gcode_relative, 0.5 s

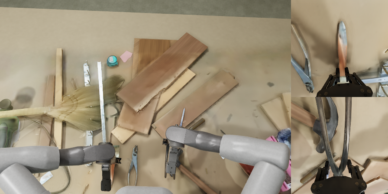R 396 -94 64, 18 0 -98, 3 100 0, 47. L 297 184 16, 6 0 -100, -3 100 0, 14. Camera 67 12 1170, 46 3 -89, 7 -100 0

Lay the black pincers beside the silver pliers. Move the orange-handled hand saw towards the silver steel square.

T1 G91 G1 X-35.7 Y45.7 Z-1.3 A-0.1 B-0.2 C1.2 S2.7
T2 G91 G1 X0.7 Y-0.7 Z0.4 A0.1 B0.0 C-0.1 S31.6
